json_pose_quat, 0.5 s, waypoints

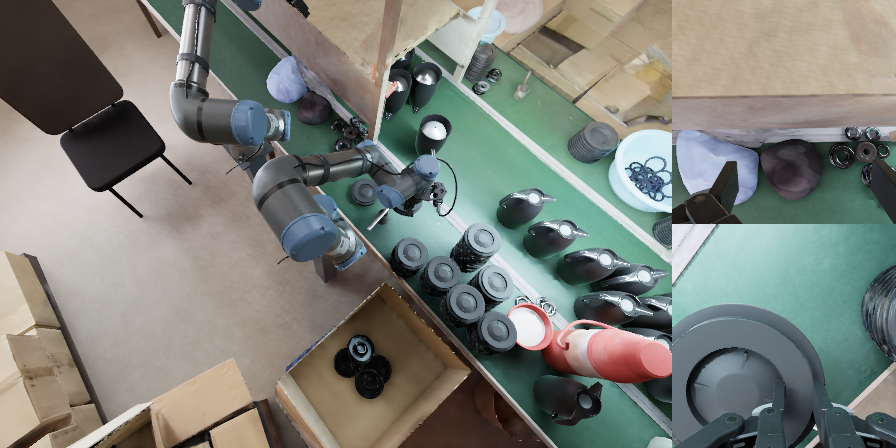R 283 -410 185, 0 0 -100, -75 -66 0, 21. L 377 304 516, 48 -3 -88, -1 -100 3, 87. Camera -242 -622 1361, 23 27 -94, 76 -65 0
{"right": {"position": [0.283, -0.410, 0.185], "rotation": [0.000, -0.911, 0.413, 0.001], "gripper": 0.021}, "left": {"position": [0.377, 0.304, 0.516], "rotation": [0.015, 0.969, 0.000, 0.246], "gripper": 0.087}}

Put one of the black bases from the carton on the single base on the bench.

{"right": {"position": [0.264, -0.260, 0.111], "rotation": [0.000, -0.977, 0.215, 0.000], "gripper": 0.000}}
